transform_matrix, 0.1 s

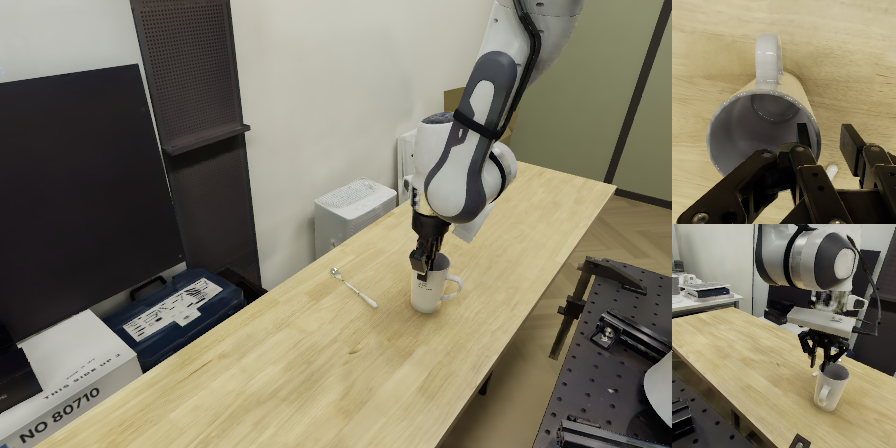R 458 -182 127, -1 -6 -100, -7 100 -6, 26. Camera 174 546 707, 50 -69 -52, -81 -58 0
matrix: -0.998 -0.068 -0.006 0.458 -0.068 0.996 -0.056 -0.182 0.010 -0.055 -0.998 0.127; gripper: 0.026

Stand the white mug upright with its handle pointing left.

matrix: -0.998 -0.056 0.002 0.464 -0.056 0.996 -0.068 -0.187 0.002 -0.068 -0.998 0.117
